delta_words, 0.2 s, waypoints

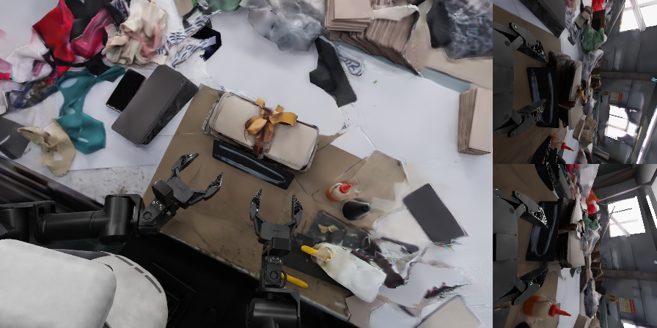R 87 907 95, 13 31 94, 98 7 -16, 92. L -114 907 182, 61 31 73, 78 -9 -62, 92. Camera 1042, -1 98 19, 100 1 0

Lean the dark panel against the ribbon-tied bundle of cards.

done
